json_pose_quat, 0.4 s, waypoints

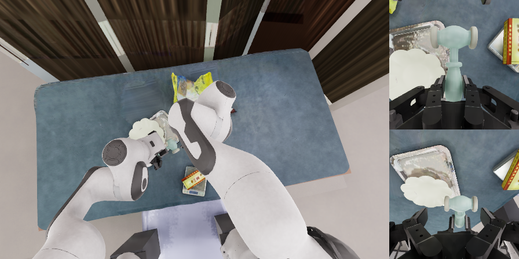R 496 -71 183, -15 52 -84, -95 -32 -3, 85. L 448 28 141, 7 -18 -98, -94 -34 0, 27. Camera 322 -104 1009, 22 -5 -97, -20 -98 0
{"right": {"position": [0.496, -0.071, 0.183], "rotation": [0.178, -0.783, 0.553, 0.222], "gripper": 0.085}, "left": {"position": [0.448, 0.028, 0.141], "rotation": [0.055, 0.816, -0.570, 0.079], "gripper": 0.027}}

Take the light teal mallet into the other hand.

{"right": {"position": [0.481, -0.047, 0.135], "rotation": [0.176, -0.780, 0.551, 0.239]}, "left": {"position": [0.450, 0.027, 0.139], "rotation": [0.056, 0.817, -0.569, 0.078], "gripper": 0.000}}
